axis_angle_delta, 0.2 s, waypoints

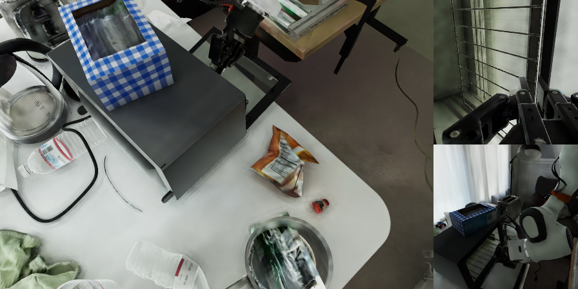R 422 287 89, 74 11 -66, -66 -9 -75, 15. Camera 685 651 610, -26 -36 -89, -79 62 -2

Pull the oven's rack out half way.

position: -3.3 -0.6 -0.5; rotation: -0.43 0.73 -0.52 0.7; gripper: 0.0
